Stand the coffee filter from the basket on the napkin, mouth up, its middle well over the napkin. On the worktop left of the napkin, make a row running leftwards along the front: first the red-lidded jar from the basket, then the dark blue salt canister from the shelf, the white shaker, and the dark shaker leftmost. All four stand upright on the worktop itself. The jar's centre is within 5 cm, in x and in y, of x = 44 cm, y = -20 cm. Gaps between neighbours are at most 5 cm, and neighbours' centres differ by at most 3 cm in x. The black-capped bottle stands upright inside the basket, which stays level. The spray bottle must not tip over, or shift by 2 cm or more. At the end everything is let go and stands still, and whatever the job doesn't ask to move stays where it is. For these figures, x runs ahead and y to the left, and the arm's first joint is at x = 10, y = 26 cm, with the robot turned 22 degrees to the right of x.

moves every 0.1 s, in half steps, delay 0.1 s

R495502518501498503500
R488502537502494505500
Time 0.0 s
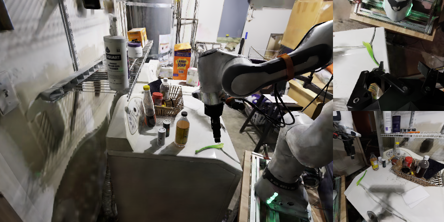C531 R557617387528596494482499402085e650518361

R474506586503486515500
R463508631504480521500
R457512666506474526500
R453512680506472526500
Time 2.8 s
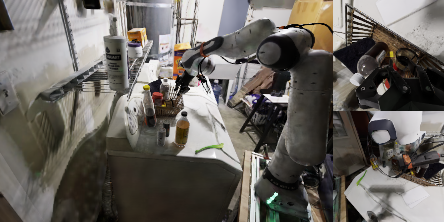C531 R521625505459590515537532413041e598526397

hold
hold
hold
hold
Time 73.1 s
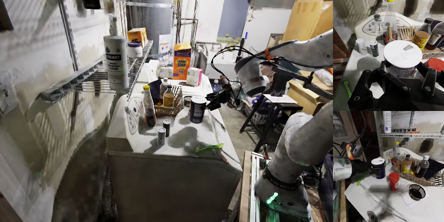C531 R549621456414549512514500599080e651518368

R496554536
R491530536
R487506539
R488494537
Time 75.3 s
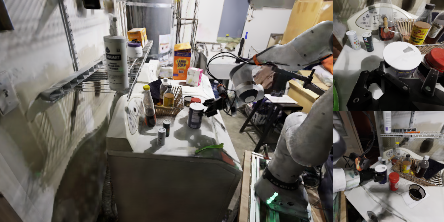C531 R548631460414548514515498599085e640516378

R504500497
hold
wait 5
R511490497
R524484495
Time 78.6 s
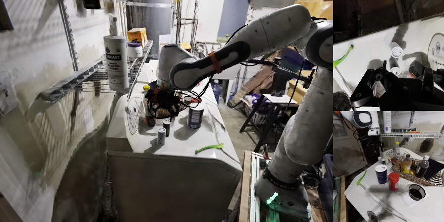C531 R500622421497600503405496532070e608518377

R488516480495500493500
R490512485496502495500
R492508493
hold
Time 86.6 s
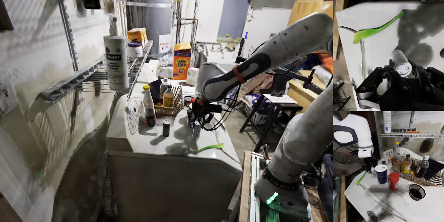C531 R548642435500600497400500508042e626515371

R496500519507498499490
R497502517507498499526
R499504513505500498526
R500504509503500499526
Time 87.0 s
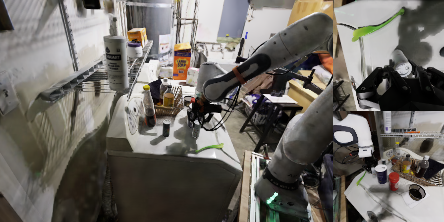C531 R548642437500600499400500506045e626515371

R500504504501502498519
R500504500500502500510
hold
hold
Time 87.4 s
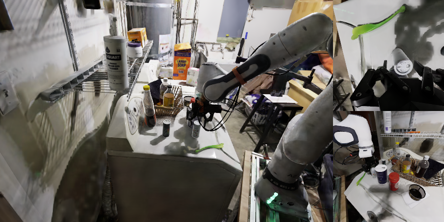C531 R548642438500600500400500506068e626515372

hold
hold
hold
R498480499
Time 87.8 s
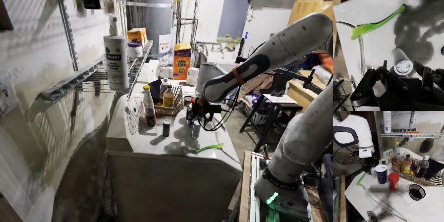C531 R548642438500600500400500507068e626515372

R498462499
R476424498
R456390493
R408398487
R367422483
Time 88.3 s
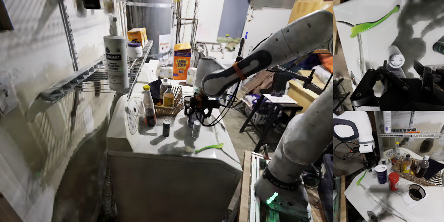C531 R543634439499600502400499507068e626515371

R343452478
R330478480494500494500
R347492487492500493500
R364496492492500493500
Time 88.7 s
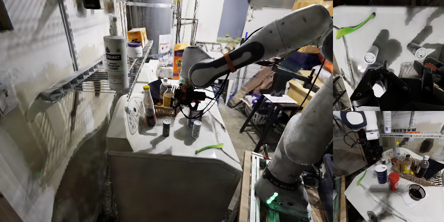C531 R522625436497600504400497506068e619516374

R402498498492500493500
R432496498492500493500
R464494498495500493500
R484492496497500494500
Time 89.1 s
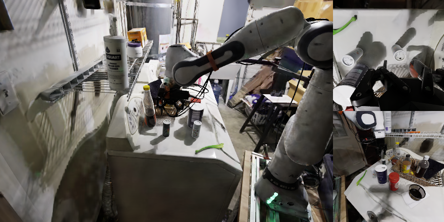C531 R507625437498600502400497507068e608518381

R495492493497500494500
R500492491497498494500
R503494490497498494500
R503496490
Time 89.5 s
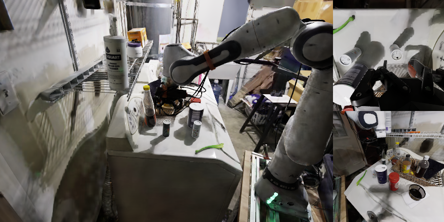C531 R505625437498600501400498507068e606519382

R499496493
R500498496
hold
hold
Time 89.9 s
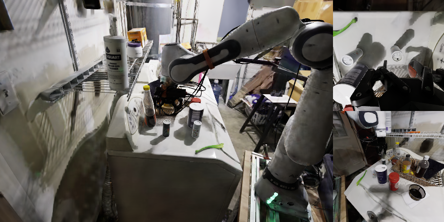C531 R505624436501600500400501506068e606519382

hold
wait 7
R500514500
R500528500
R500558500
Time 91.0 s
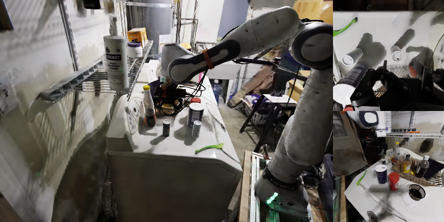C531 R506624436501600500400501507068e605519382

R500582500
R500594500
R500596500
R500574500
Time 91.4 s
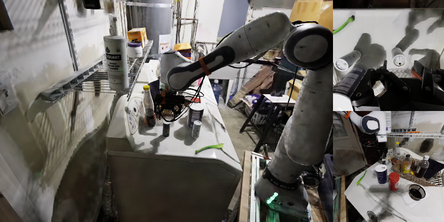C531 R506634436502600499400503506068e602521384

R499552502503502506500
R499526502503502506500
R500512500503502506500
hold
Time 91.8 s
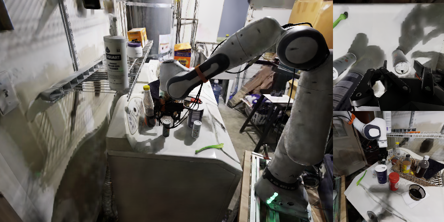C531 R506642436502600499400502506068e599522387

hold
R501504498503500504460
R503506499503500504460
R503504499503500504460
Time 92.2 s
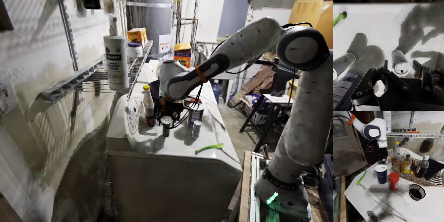C531 R505642436502600499400502506060e599522387

R503502499501500503460
R504480500502500501460
R504460500502500501460
R503430499500500500460
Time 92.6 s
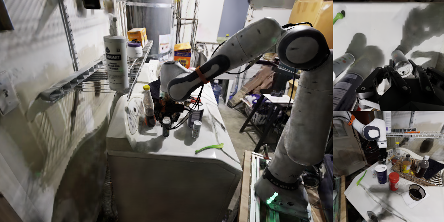C531 R505643436500600500400500506042e600522386

R505406498500500500460
R507412495
R505424496
R503452495
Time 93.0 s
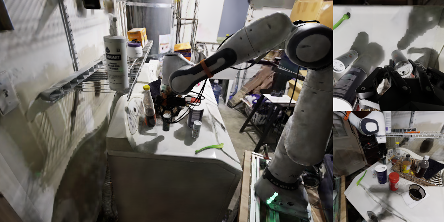C531 R505632436498600502400498506042e604520383

R502474497496500495490
R500488496494500494490
R499492497494500494490
R497492496496500495490
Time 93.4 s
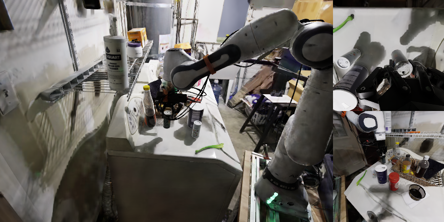C531 R506629436498600502400498506042e606519382

R495492497496500495490
R494492499
R493496501
R493500501
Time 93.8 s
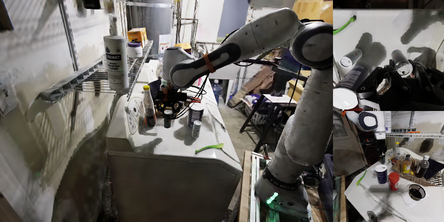C531 R506627436500600501400500506042e606519382

R496504500
R497506498
R499504497
hold
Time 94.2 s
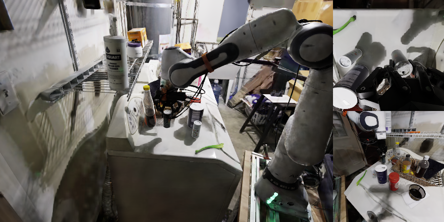C531 R506628436501600501400501506042e605519383

hold
hold
hold
hold
hold
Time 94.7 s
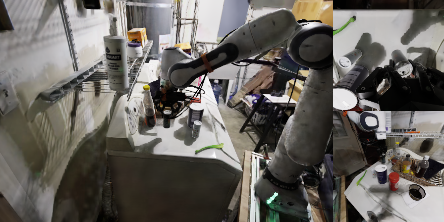C531 R506628436501600500400501507042e605519383

hold
R520500493
R538502485
R590508466
R635512448
R671514433
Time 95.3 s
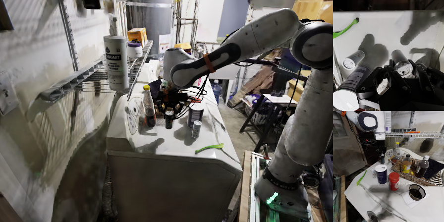C531 R511629434502600499400502508042e608518381

R688514427503496506490
R681518427503496506490
R668524434504496509490
R619544452504496509490
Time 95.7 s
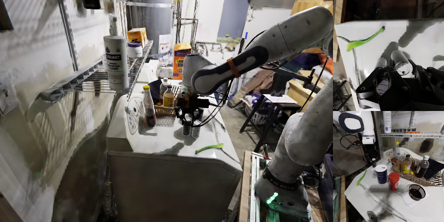C531 R534631425504600498400504508042e624515371

R574562471504496509490
R537560487505496507490
R516554495504496505490
R507534504504496505490
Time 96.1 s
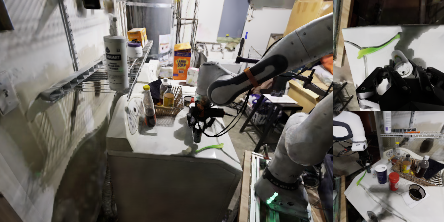C531 R546638420502600499400502508042e634515365

R502520505503496504490
R501512507503496504490
R501508507
R501508507
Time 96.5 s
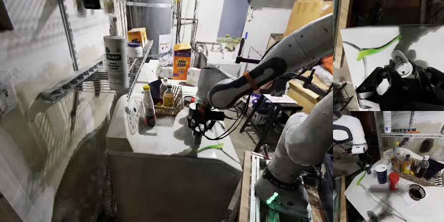C531 R546641419502600499400502508042e633515366

R501508507
R502510505503496502526
R502508505502498501526
R503506504502498501526
